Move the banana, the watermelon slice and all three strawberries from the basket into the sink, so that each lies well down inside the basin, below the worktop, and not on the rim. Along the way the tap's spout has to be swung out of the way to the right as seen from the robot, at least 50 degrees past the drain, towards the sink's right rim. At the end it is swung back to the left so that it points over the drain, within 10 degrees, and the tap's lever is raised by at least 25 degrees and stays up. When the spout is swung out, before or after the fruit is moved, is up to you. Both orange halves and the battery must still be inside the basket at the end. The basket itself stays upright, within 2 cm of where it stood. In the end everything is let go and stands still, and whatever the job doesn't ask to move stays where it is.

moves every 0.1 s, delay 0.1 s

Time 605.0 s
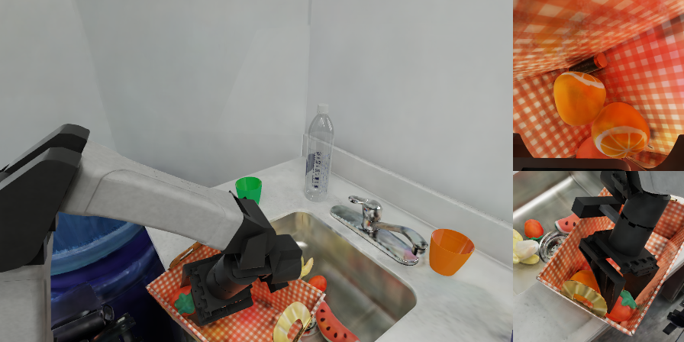C529 R462619339460583539532553421041

R501499505502501499488
R501499505502500499494
R501499504502500499488
R501498504502500499494
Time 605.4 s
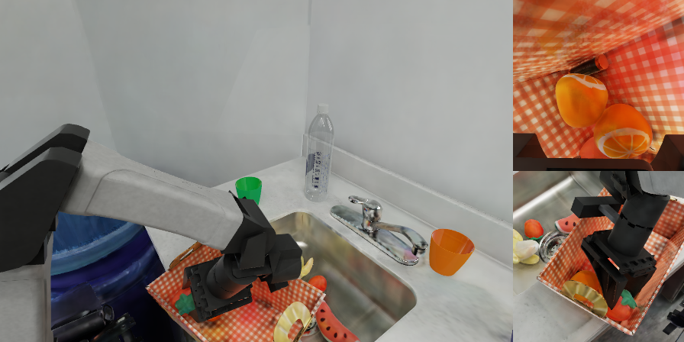C529 R462620339460583539532553422038

R501498503501500499494
R501498502501501499494
R501498501501500500504
hold
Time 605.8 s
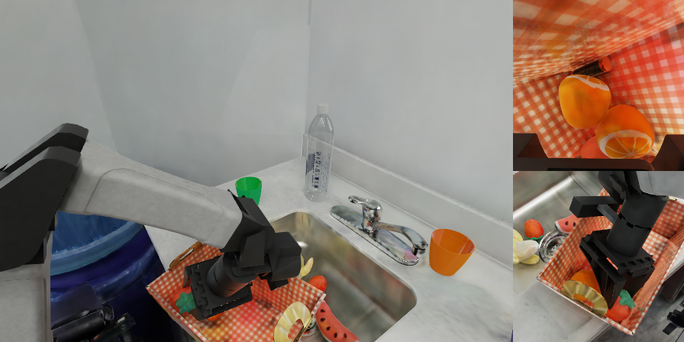C529 R463619340461583540533553422038

hold
hold
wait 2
R503488497
R506477495
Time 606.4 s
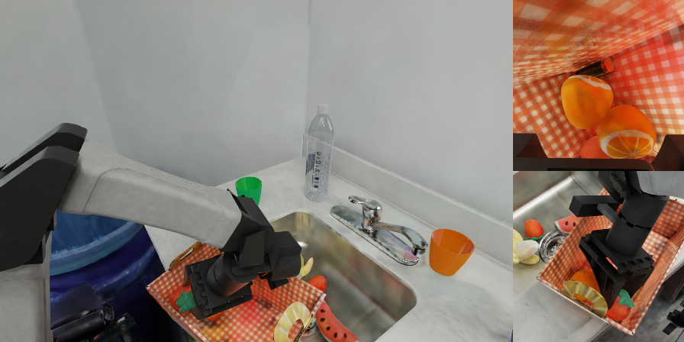C529 R463619340461583541533554422038

R511463494500500499500
R514454491499500499500
R523454498500498492500
R531456506500496486500
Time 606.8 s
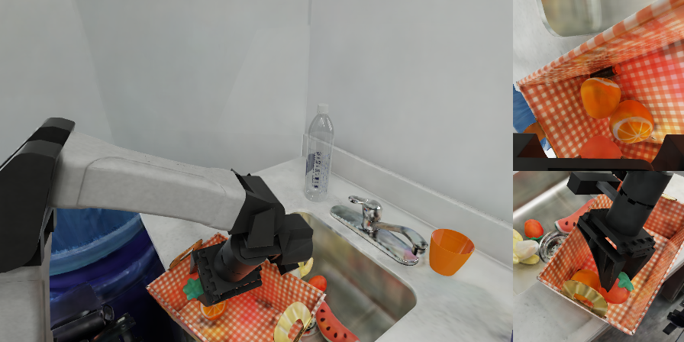C529 R470607341466583543535554423038

R530466514500496484500
R527474518498496484500
R522482520497497487500
R520486524496498489500
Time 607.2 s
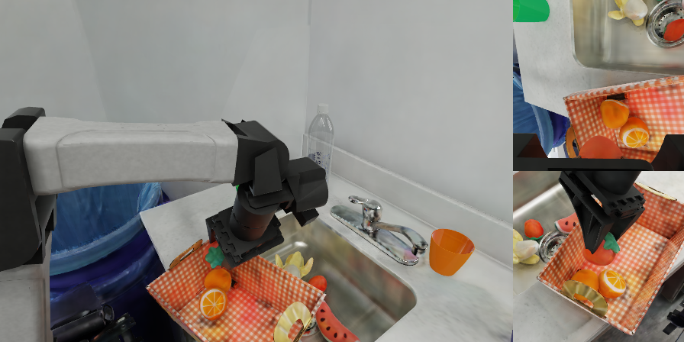C529 R480594347481587546550548428038

R521488527495500491500
R521491530494500492500
R515498522494501495500
R515504522493502496500
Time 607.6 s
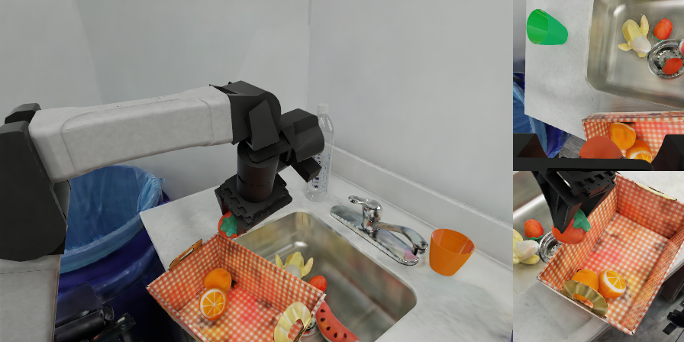C529 R486587358492588546559542431038

R516510524493502496500
R523512532493502493500
R518513525494502495500
R519522522493502495500
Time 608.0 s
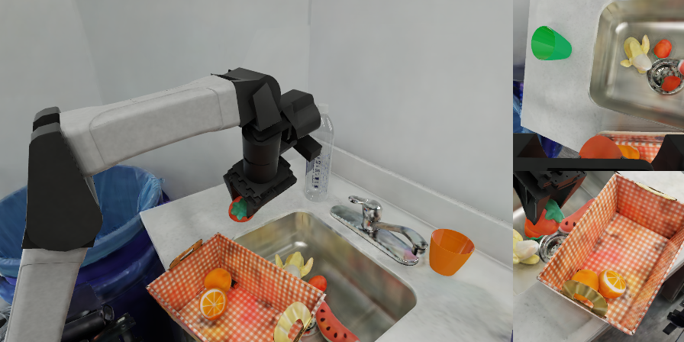C529 R490587368497590544562536431038

R522530520493503495500
R527538523492502493500
R524534519493502494500
R521537517493502495500
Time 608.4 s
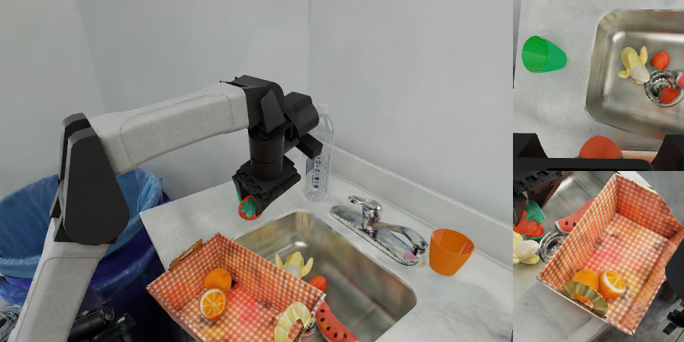C529 R495594374500592540564531429038

R520540514493502495500
R522545513492502495500
R519541510492502496500
R515547507491501497500
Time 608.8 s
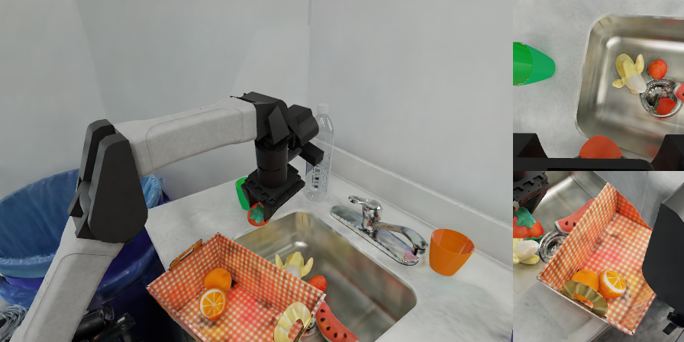C529 R498603378503594535565525428038

R514550504491501498500
R514554503490501498500
R511549500491501499500
R508554497490500500500
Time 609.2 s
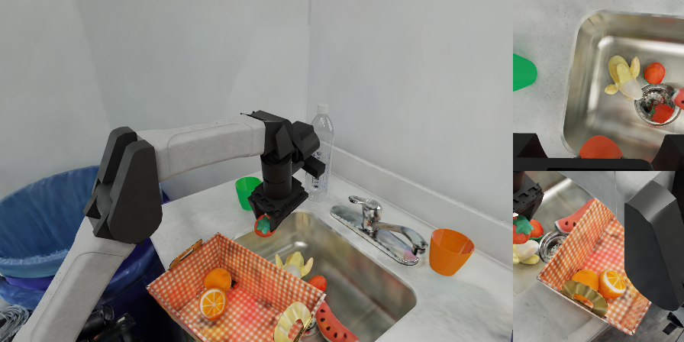C529 R502614380504595530566520427038

R507555494490500500500
R508558494490499499500
R507551494491499499500
R506552490491498500500
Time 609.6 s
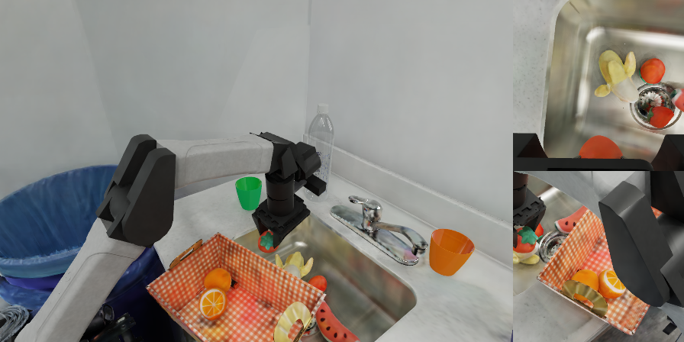C529 R503626379503597524565516426038

R507553487492498499500
R507557484492498499500
R506548485493498500500
R507549482493498500500
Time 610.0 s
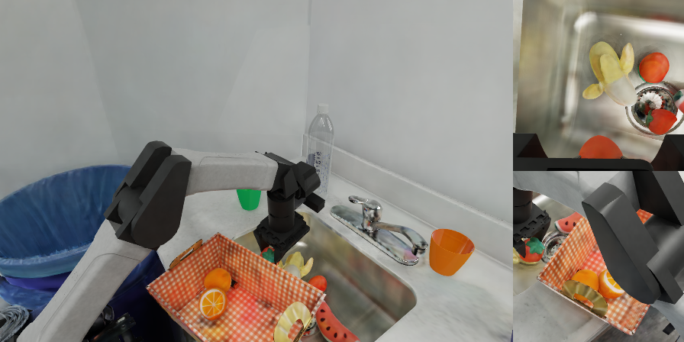C529 R502637377502598520567513427038

R509548479494499499500
R509545477495499498500
R507546477495499499500
R507543480496499499500
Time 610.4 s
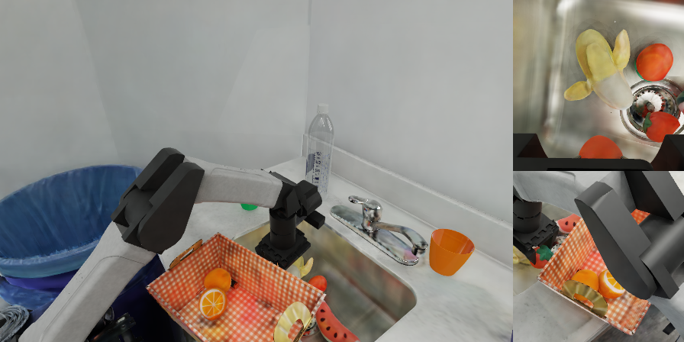C529 R504646372502598518568512427038

R506539484496499499500
R505534486496499499500
R504531488496499499500
R502529488496500500500
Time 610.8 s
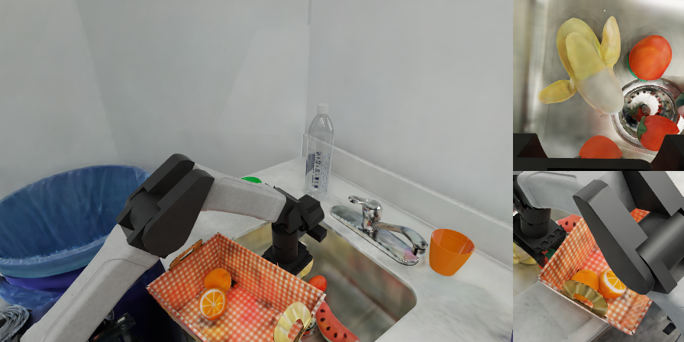C529 R505652371503598518569511428038

R501528488496500500500
R500528487496500501500
R499529486495500501500
R499529487495500501500
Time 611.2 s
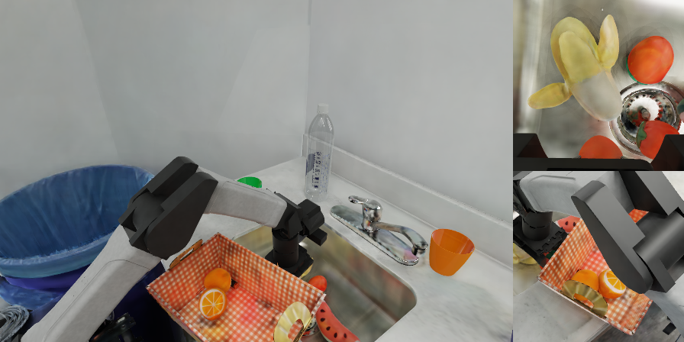C529 R506655370504598518569511429038

R498527487495501501500
R498524487496501501526
R498521487496501501526
R499519488496501501517
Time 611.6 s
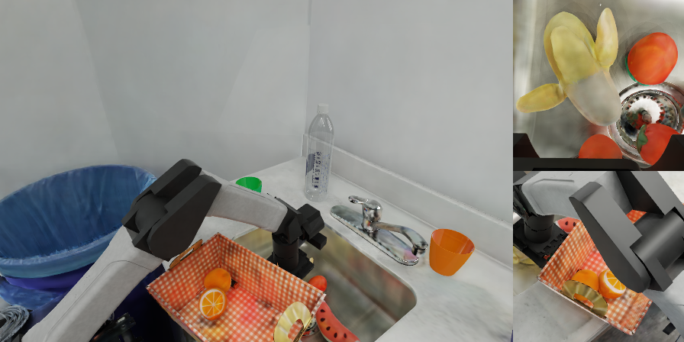C529 R505658370504598518569511428066

R499517489496500501500
R499517489496500501500
R498516489496500502500
R497511491496500501500
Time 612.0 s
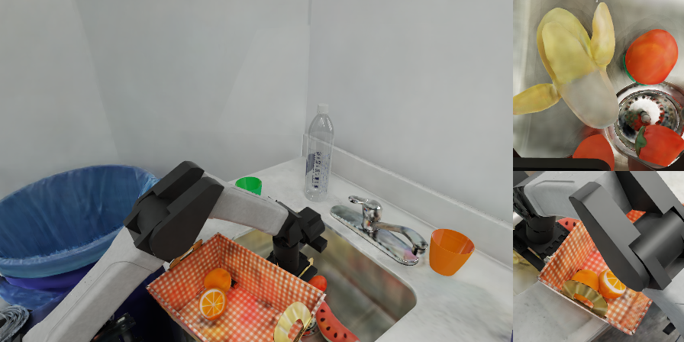C529 R506660369503598518569511428062

R498506494497500501500
R499503494
R499502495
R499502495
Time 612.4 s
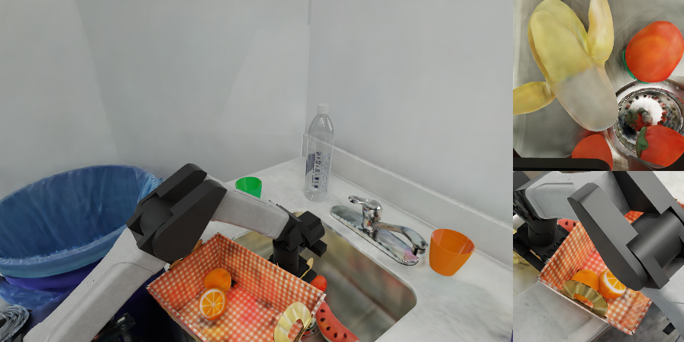C529 R505662368503598517569510428062

R499502495
R499501496
R499501496
R499501496
R499501497
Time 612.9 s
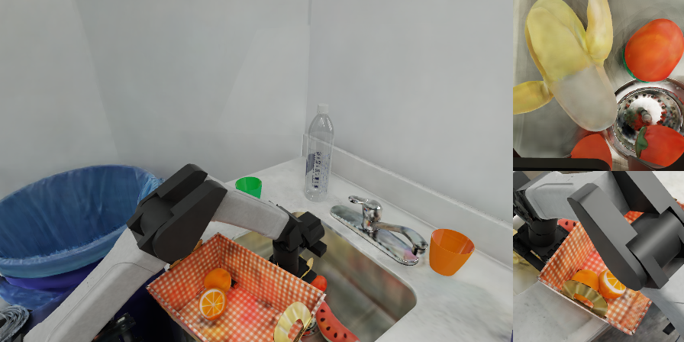C529 R505662368503599516569510428062

R500500497
R500500498
hold
R502500500
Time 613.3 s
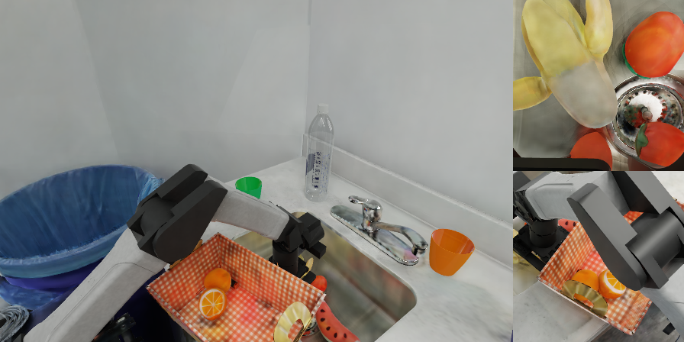C529 R504662367502599515569510428062

R502499501
R502499501
R502499501
R502499501
R502499501
R502499501
R502499501
R502499501
R502499501
R502499501
R502499501
R502499501
R504481502501500497500
R507463503502500496500
R516444504505501489511
R525426506509502483511
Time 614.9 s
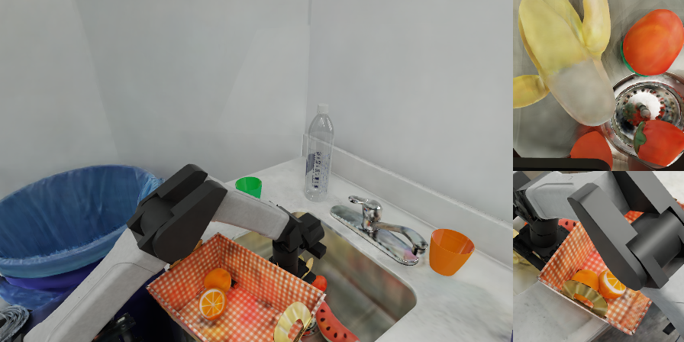C529 R505660366503599513569507428068

R522433510510501485506
R526433511516500483500
R528440509519499482500
R534441502522498481500
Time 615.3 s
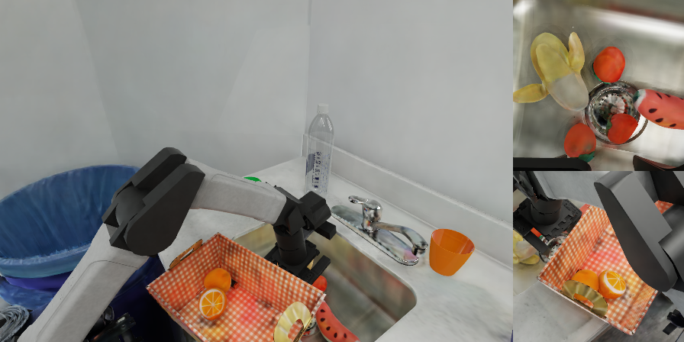C529 R514644362520596518567499426074

R545436500525498480500
R556431503527496478500
R559429506527494478500
R554430503527491479500
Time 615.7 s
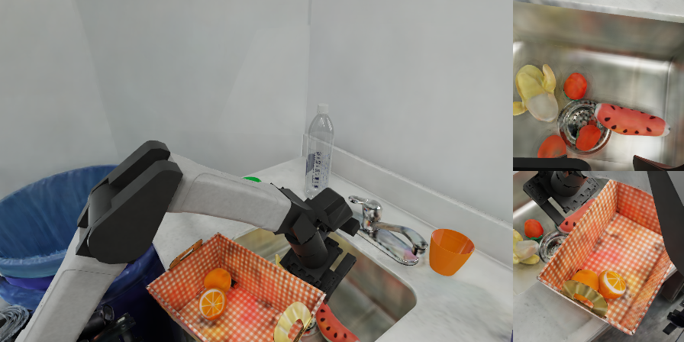C529 R530633353537588530564499423074

R551428500527490479500
R543430499526488479500
R537432499525488479500
R530434504523487479500
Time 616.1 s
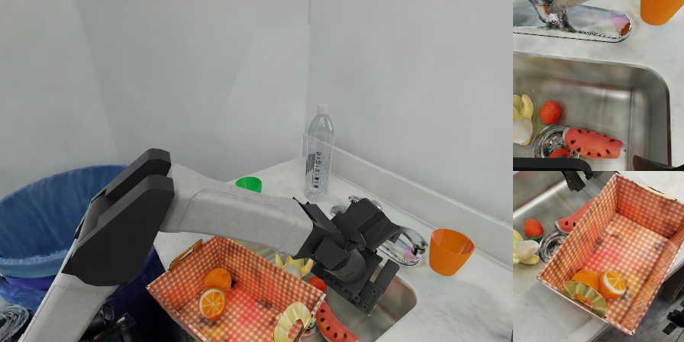C529 R545625343548576543564503423074

R528436507523485478500
R527437507524484477500
R520443511521485480500
R523446510521485479500
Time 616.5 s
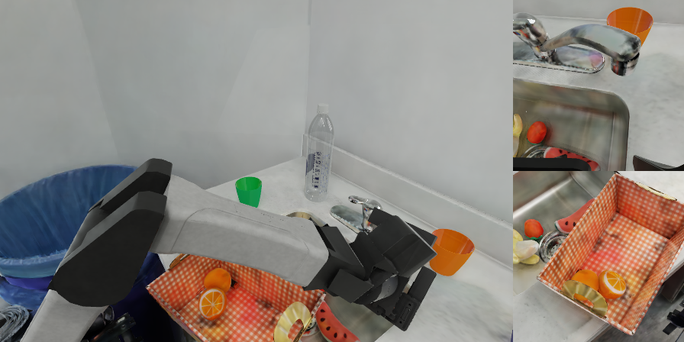C529 R555616336558560556568503427074

R525449511521484478500
R517457517517484482500
R518465531515485485500
R516472546513486489500
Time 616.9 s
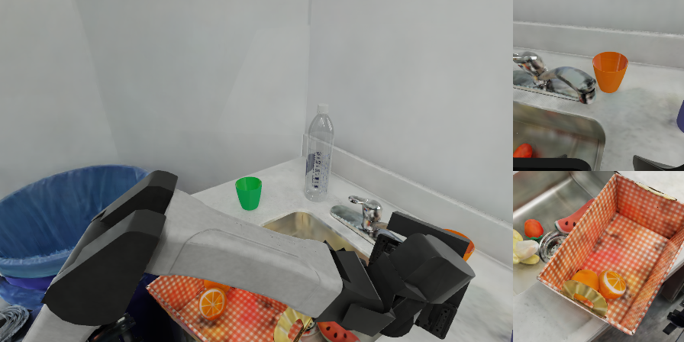C529 R563609332563543565572500430074

R511475547511488491500
R504478552510489494500
R498479551508490497500
R500479548507491497500
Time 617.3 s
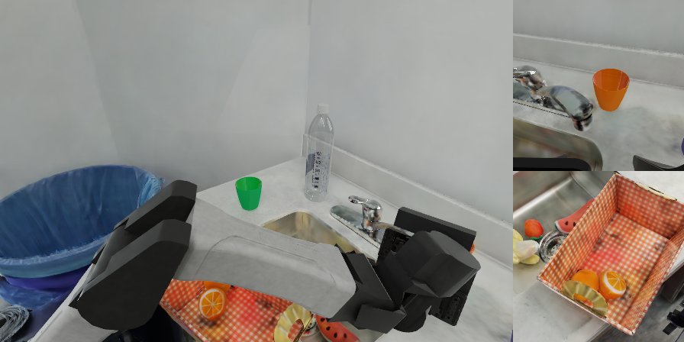C529 R568608340562537569575499433074

R499480542506492498500
R497483536506493499500
R496486532505494500500
R495488530505494500500
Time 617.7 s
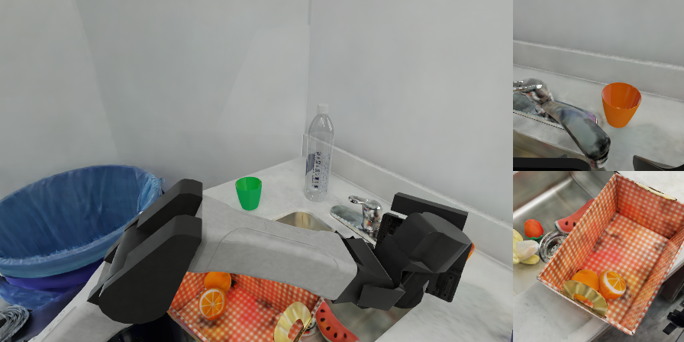C529 R571606347562534571576498435074

R495489530505494501500
R494489530505494501500
R493488530505494501500
R492488530505494501500
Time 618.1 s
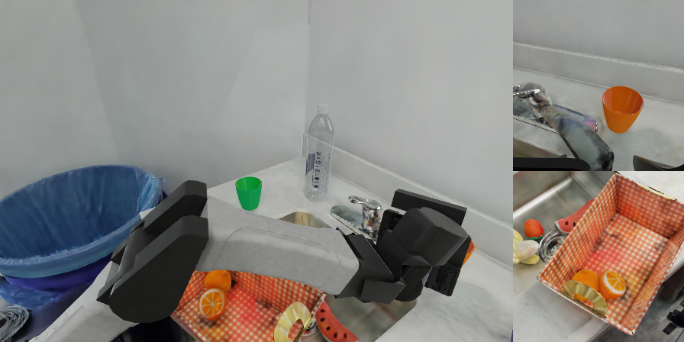C529 R572606349562534570575497434074

R492488528505494501500
R491489525505494501500
R491489523505493501500
R490489521504493501500
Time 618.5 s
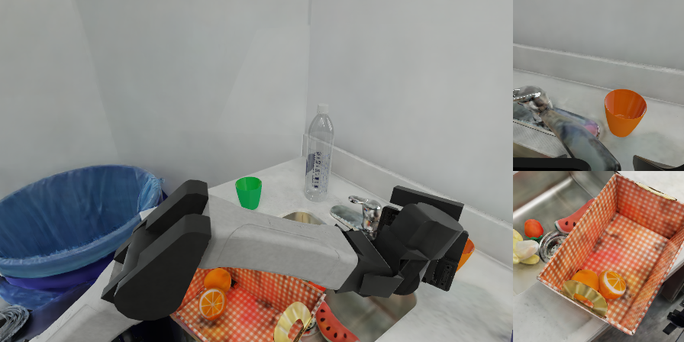C529 R572606351563534570575497434074

R490489521504493501500
R490489521504493501500
R490490520504494501500
R491493516504495501500
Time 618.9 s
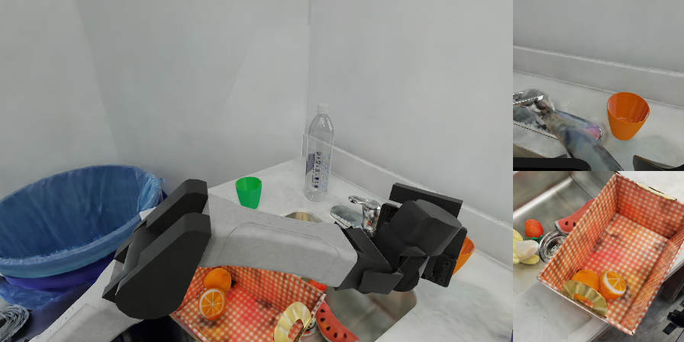C529 R572604354561532572577498436074

R494496508502496501500
R498496501
R500497498
R501498498
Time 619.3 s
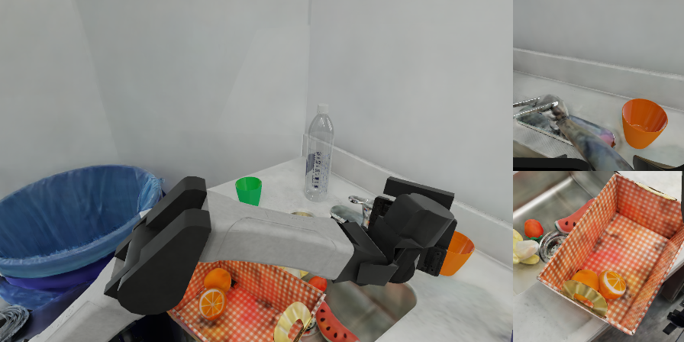C529 R569603358557531576580501439074

R501498498
R501498498
R501498498
R501498498
R501498498
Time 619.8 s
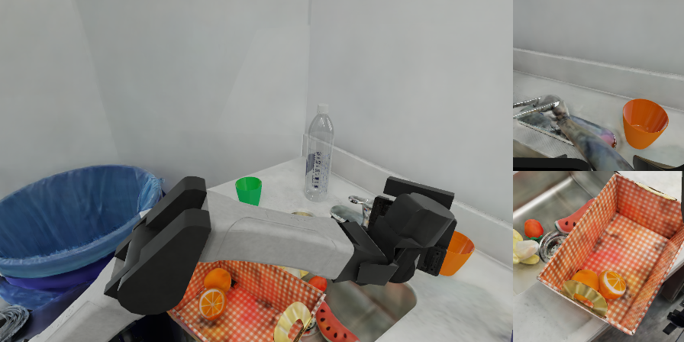C529 R569603358557532576580501439074

R501498498
R501498498
R501498498
R501498498
R501498498
R501498498
R501498499
R501498499
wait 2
R496495503
R492492507500501500500
R486492507499503501500
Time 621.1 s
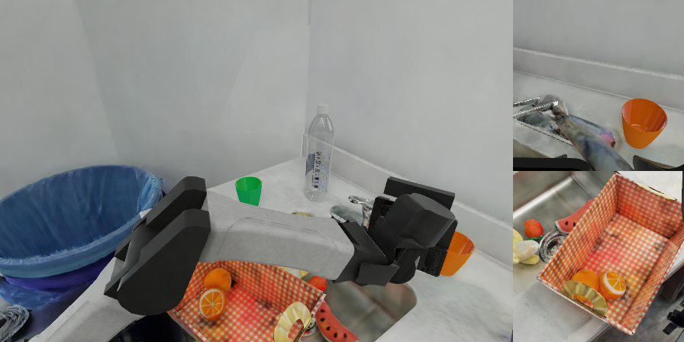C529 R570604357558532575579501439074

R479491506497504502500
R471491507496506503500
R467491509496507503500
R459493513496508504500
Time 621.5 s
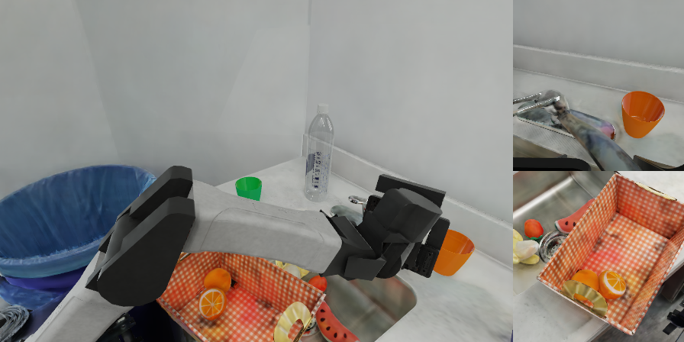C529 R564603356562537569575500434074

R456495517496509505500
R454495522497510505500
R454495526498510504500
R467495522500507503500
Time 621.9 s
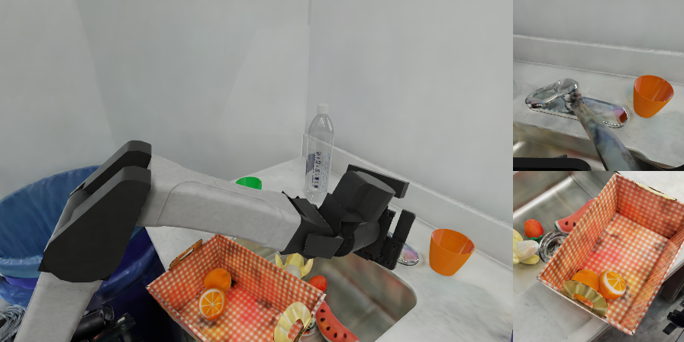C529 R551603360566545560568499427074

R469496523500508502500
R470496525501509502500
R472498522501507502500
R473497524502507502500
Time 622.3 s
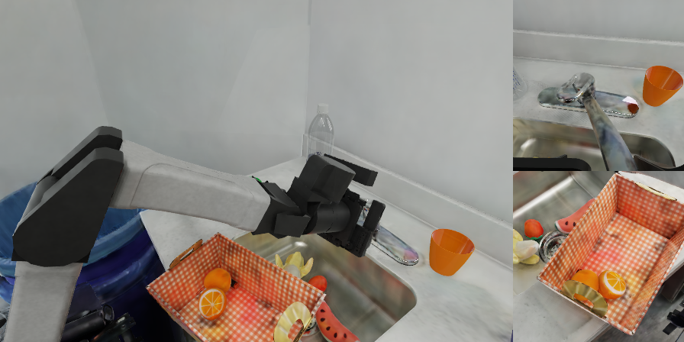C529 R542603366569549554562498422074

R478498522503507501500
R479500518502508501500
R482500516502506501500
R484500514503505501500
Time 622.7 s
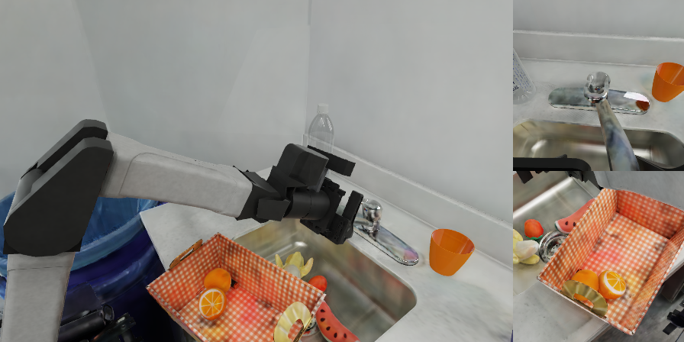C529 R537603371572550549558498418074

R486499513503504501500
R486499512503504501500
R486499513503503501500
R486499513503503501500
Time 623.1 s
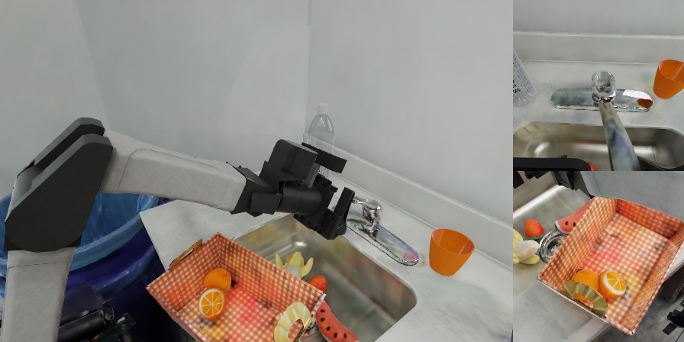C529 R536603373574550546554498416074

R485500513503502501500
R485500513503502501500
R487500510
R489500508
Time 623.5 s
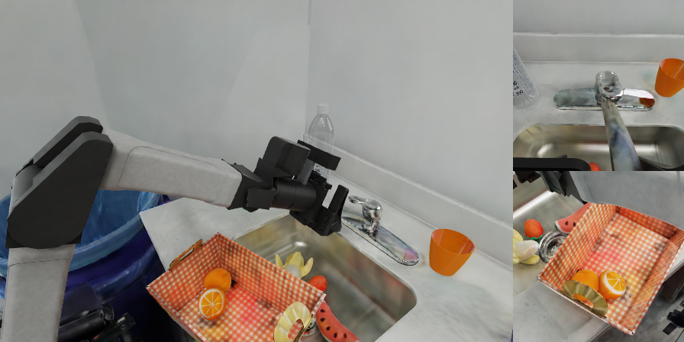C529 R534603376575550544552498414074

R490500506
R490500506
R490500506
R490500506
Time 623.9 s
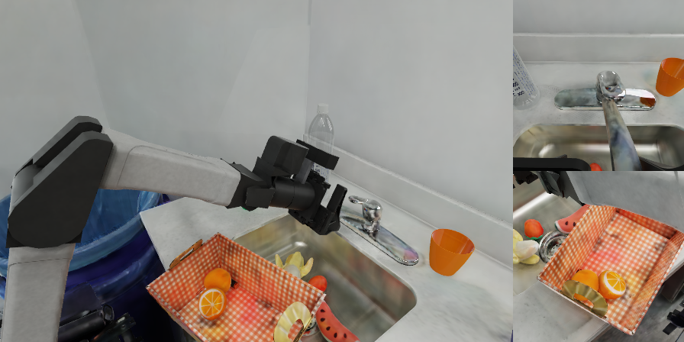C529 R534603376575550544551498414074

R492499506
R496498505
R499498503
hold
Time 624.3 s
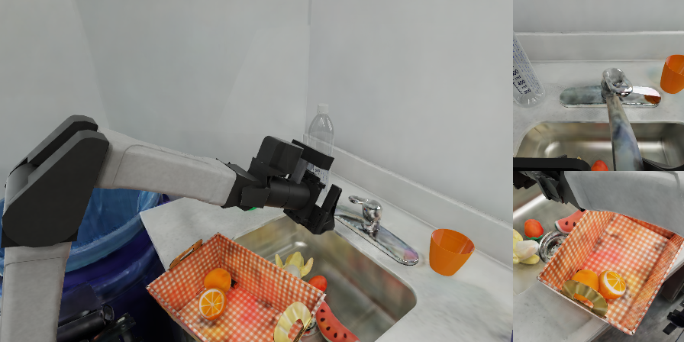C529 R532603377574550545552500414074

hold
hold
hold
hold
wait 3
